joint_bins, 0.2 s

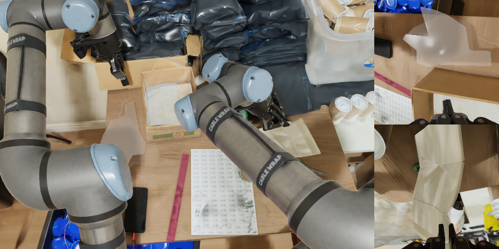R joints -75 -96 -107 -106 57 -32, 407 -450 205, -36 -67 -65, 87 -50 3, 9. L joints -98 -142 -27 -123 80 -91, 677 -11 229, -39 -12 -91, 92 -13 -38, 0. Camera 75 -41 996, 46 -13 -88, -28 -96 0

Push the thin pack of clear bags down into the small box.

110 131 106 188 127 70 1 128 128 128 128 128 128 0
